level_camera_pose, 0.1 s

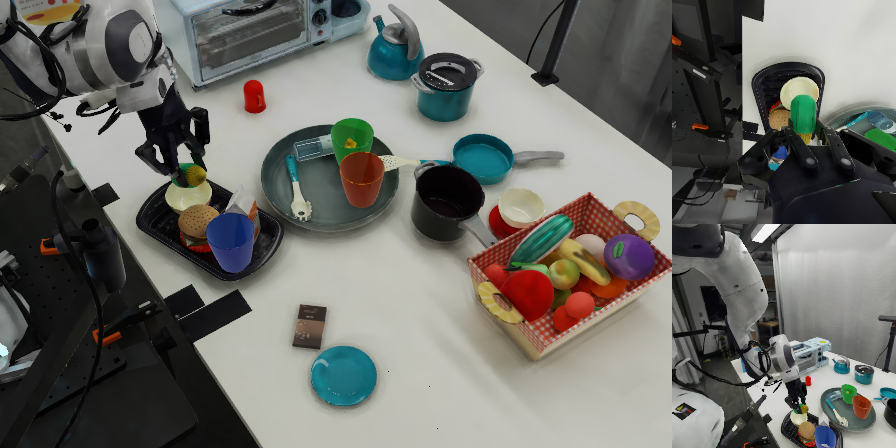R -240 877 819, 24 95 -20, 64 0 77, 40. Camera 982, 0 78 63, 100 0 0
R440719455524595480564500577040

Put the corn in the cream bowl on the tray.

R440725455524595480564500577022
